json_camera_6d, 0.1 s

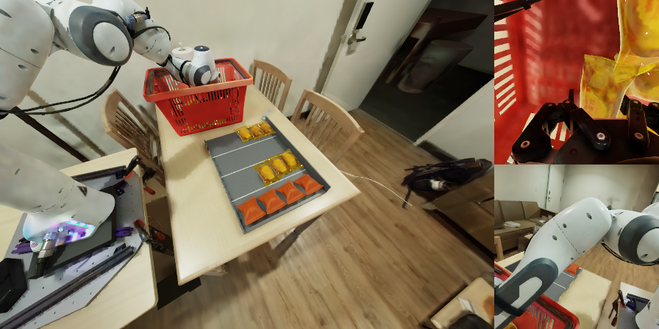R -195 -366 973, 2 45 89, -85 48 -22, 65. Camera 575, -1 -61 -80
{"arm": {"position": [-0.195, -0.366, 0.973], "rotation": [0.524, 0.754, -0.396, -0.852, 0.477, -0.218], "gripper": 0.065}}

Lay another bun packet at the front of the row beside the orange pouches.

{"arm": {"position": [-0.195, -0.367, 0.971], "rotation": [0.525, 0.751, -0.401, -0.851, 0.478, -0.220], "gripper": 0.065}}
